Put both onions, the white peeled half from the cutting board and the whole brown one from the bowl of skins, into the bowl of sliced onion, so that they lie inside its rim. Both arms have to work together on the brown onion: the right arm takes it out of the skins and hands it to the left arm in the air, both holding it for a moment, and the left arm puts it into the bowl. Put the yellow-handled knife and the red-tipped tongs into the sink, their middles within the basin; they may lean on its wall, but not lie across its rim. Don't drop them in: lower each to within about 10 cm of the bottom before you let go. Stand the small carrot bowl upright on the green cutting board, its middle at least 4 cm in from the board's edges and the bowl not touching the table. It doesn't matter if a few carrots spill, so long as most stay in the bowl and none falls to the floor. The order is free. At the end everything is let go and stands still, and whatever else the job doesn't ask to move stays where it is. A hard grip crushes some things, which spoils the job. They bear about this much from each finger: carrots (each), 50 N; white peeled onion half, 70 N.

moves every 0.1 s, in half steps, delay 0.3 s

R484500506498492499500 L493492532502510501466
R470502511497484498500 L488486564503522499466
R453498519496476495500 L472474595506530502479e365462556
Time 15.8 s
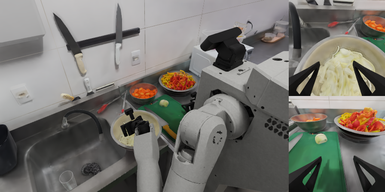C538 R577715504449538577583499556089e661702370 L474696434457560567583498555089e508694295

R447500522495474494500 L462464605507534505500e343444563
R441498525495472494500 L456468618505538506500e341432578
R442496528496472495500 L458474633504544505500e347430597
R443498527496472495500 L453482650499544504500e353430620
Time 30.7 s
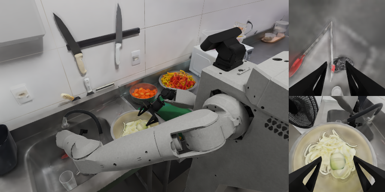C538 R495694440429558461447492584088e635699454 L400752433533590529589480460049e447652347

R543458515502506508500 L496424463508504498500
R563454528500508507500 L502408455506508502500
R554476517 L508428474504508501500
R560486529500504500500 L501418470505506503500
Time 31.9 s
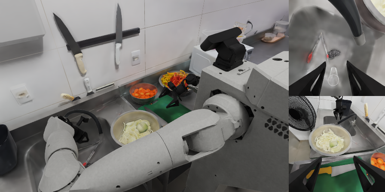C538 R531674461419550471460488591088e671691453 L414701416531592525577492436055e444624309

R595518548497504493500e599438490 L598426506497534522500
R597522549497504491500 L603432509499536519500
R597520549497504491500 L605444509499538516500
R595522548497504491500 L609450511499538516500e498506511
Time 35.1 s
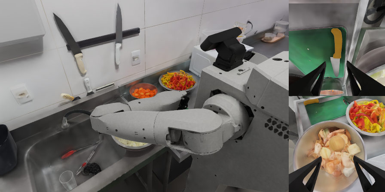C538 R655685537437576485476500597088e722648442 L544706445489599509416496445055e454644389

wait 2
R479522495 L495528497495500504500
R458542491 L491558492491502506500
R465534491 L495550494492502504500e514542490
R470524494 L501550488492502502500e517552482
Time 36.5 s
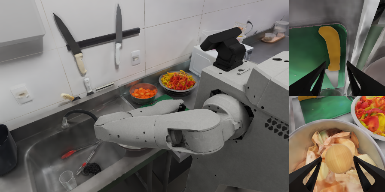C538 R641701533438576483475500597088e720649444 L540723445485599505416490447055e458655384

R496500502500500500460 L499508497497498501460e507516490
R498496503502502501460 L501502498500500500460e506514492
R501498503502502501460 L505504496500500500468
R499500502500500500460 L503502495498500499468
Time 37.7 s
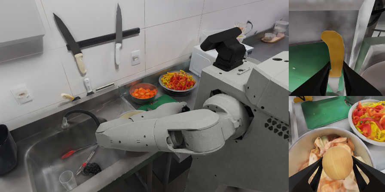C538 R638689532436575483473499596074e721648445 L545717436487599503416491447033e458659379

R493476500e505484506 L496474499506498499490e488480499
L495500504e496490502
hold
L501494506
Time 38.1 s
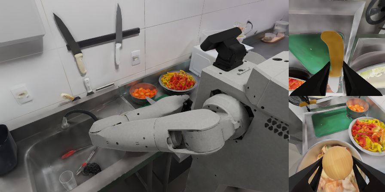C538 R635677531433571479469499595074e721647446 L545701436490598516419501442033e455654378

L500494507
L501496503
hold
hold
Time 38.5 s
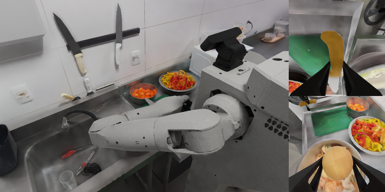C538 R635677530433571478468500595074e721646446 L545702435490598514419500442033e454654377

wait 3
R480496491505500503490 L472480502504490501490
R460494480510500507490 L443462505506478502490
R438492467514498507490 L412442505508466503490
R429494462516496508490 L394438503507460505490e447416447
R422490459518496510490 L393436500507460505490e446404444
R422488459519496511490 L385428506508458506490e450400439
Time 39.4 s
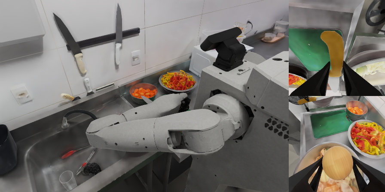C538 R630676528431570481468494594074e721647445 L540696437489598517424503435033e451650375

R422488459519496511490 L378430504509458504490e456412422
R423490457519496511490 L376440498506460502490
R423488460519496511490 L379460483500462500490
R423486460519496511490 L378472477498464499490
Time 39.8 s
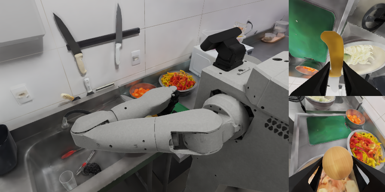C538 R613675519427567488466479592074e720652442 L517682437481597517447505415033e442634361

R422486461519496511490 L376486469497466498490e488448390
R421484460519496511490 L376488466496468495490e494448392
R421484460519496511490 L371488463496470495490e501458389
R422482461522496510490 L367496458495470494490
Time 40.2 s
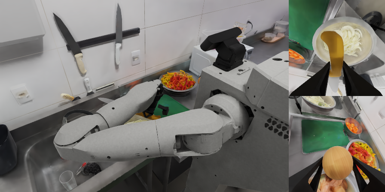C538 R599674512423563494466467588074e719655440 L498676434480597513466505406033e438626345

R423482464522496510490 L371508451493472493490
R422482461521496512490 L380516449491474492490
R421482463522496510490 L385524448491478489490
R421480463522496510490 L388530448492482487490
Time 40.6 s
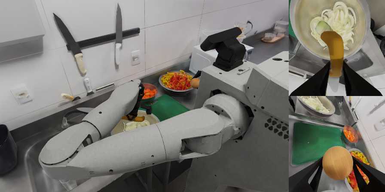C538 R582672502418557500467452581074e716658443 L473676425483598505486502401033e439618324

R422478466522496510490 L391540447495486487490
R422474469524496511490 L394550447494488484490
R425474471524496511490 L401562447494494481490
R451474483516498508490 L440542464495496489490
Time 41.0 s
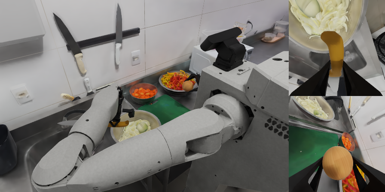C538 R566671494414551505469440574074e712660448 L451680417491600499497499400033e442617311

R448474481515498510490 L444544464498498489490
R435480475518500512490 L439562466500506483490
R446484476513498509490 L447550471499502487490
R445474477514498512490 L448558462496502488490
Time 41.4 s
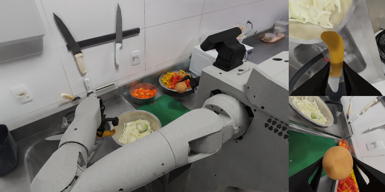C538 R556669490412546509471430565074e706664453 L437689409500600496498496400033e444617305

R433474478521500512490 L451576462500512478490
R418476464521498515490 L431594460502514475490
R416472457520496516490 L432602461500514478490
R417468465522496517490 L444606469500514478490
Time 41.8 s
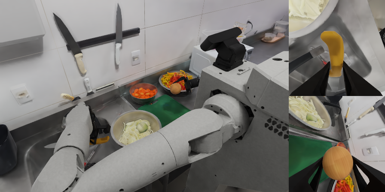C538 R546669484410542512472424559074e698671455 L428699405510599497493498400033e445618304

R418470468520498516490 L451608486500508483490e492554550
R419472466520498516490 L454608500500504486490e494564562
R418474464521498515490 L458612520500496490490e495570572
R420474465521498515490 L461626525495490494490e496574584
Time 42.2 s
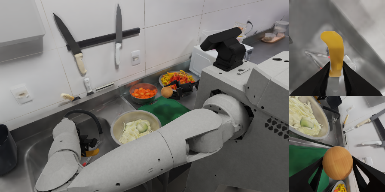C538 R528667474406532513477414546074e682683456 L413720397524597496482500402033e443624310

R430474472517498514490 L481616538491484503490e500568585
R441476477514498512490 L495592557492478509490
R466482489509500508490 L501568569492476512490
R487484498505500506490 L495550574495474514490
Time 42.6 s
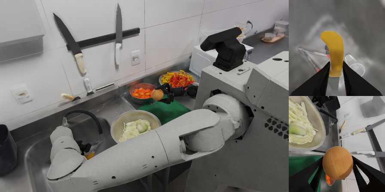C538 R515666467404525514482408536074e670690456 L405735402525597497487500401033e442633321

R498486503 L499546569494474515490
R499490502 L499548565493474514490
R499490502 L501548559491476513490
R499490502 L501546556492478512490
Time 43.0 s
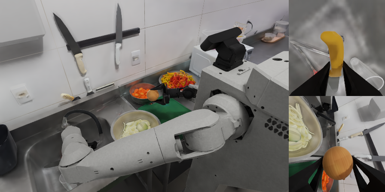C538 R509664465403521514485407532074e663693455 L405748416517598496504495400033e443643335

R497492501 L503528531495488507526
R498494499 L504514508499496502526
L501504491498498499523
L491504482497498501505
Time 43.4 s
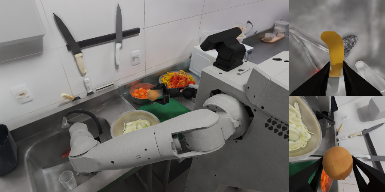C538 R509664465403520515485406531074e663693456 L404757429508600494522492403035e445649347

L493504486
L498506492
L500504493
L499502494
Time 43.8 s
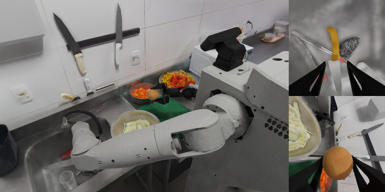C538 R509663465403520515486406531074e663693456 L405757429508599494522492403057e446650349

hold
hold
hold
L489470488510502492500
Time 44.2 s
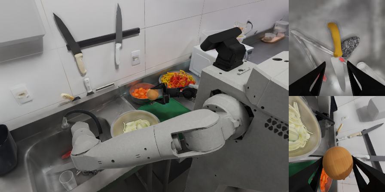C538 R509663465403519515486406531074e663693456 L404757429508599494522492403057e445648347

L476440474519504486500
L458410452526504484500
L445394446530502481500
L463388451532504478500
L482388459531506480500
L511388469529508479533
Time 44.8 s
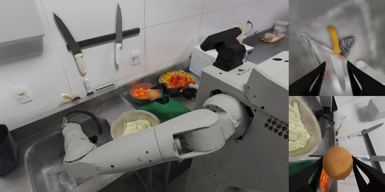C538 R509663465403519515486406531074e663693456 L401745423519598506518503402057e444644338

L529388476529508476533
L545390484526510476520
L551394486522508479500
L562398494519508479500
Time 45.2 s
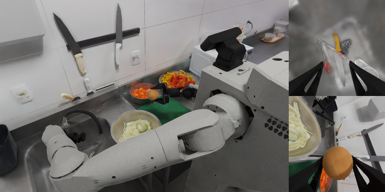C538 R509663465403519515486406531074e663693456 L400723416535590527516522404078e442634322

L568400500519508479500
L575406507516506477500e511482459
L580410514511504476500e510488468
L591422519505502472500
